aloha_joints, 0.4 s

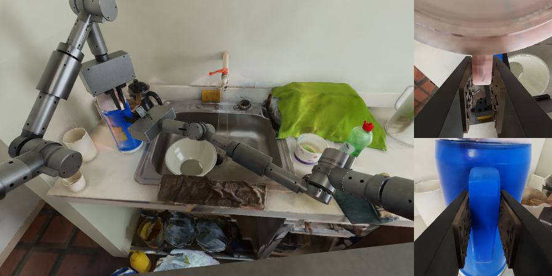R joints 155 -110 -113 -41 68 14 -40, 689 231 185, 56 80 -21, 82 -57 2, 18. L joints 11 104 -102 -56 -10 125 -72, 682 245 251, 0 0 -100, 68 -74 1, 11. Torso joints 403. Base. Head -6 45. Camera 84 -7 657, 70 -6 -71, -9 -100 -1
[0.190, 1.811, -1.778, -0.979, -0.176, 2.179, -1.251, 0.14, 2.701, -1.923, -1.964, -0.719, 1.183, 0.247, -0.696, 0.23, 0.403, 0.000, 0.000, 0.000, -0.103, 0.785]

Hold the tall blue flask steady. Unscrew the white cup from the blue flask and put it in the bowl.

[0.134, 1.825, -1.828, -0.892, -0.121, 2.145, -1.493, 0.00, 2.697, -1.924, -1.958, -0.722, 1.180, 0.247, -0.691, 0.00, 0.403, 0.000, 0.000, 0.000, -0.104, 0.785]
